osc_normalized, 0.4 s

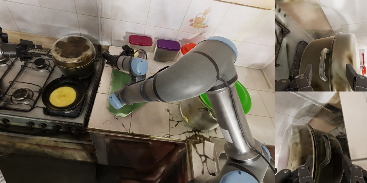R 776 -82 64, 75 44 -50, -24 -52 -82, 51. L 893 264 57, 28 -89 -37, -2 -38 92, 57. Camera 80 3 751, 52 -26 -81, -27 -95 13

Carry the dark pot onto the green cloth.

[0.061, 0.032, -0.041, 0.003, 0.000, -0.001, 0.22, 0.015, -0.070, -0.039, 0.006, 0.009, 0.016, 0.22]
